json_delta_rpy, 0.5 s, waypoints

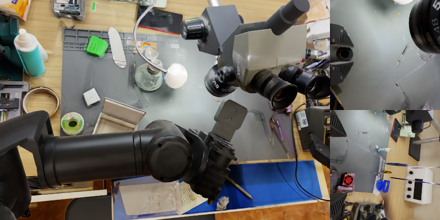R 262 -342 177, 78 22 -59, 26 -97 -1, 100. L 268 -76 51, 35 -24 -91, -50 -87 3, 28. Camera 155 207 719, 26 -27 -93, -7 -96 26

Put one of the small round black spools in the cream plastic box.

{"right": {"position": {"x": -0.1, "y": -0.2, "z": -0.2}}, "left": {"position": {"x": 3.1, "y": 166.6, "z": 23.0}, "rotation": {"roll": -9.4, "pitch": 5.0, "yaw": 0.4}, "grip": 0.19}}
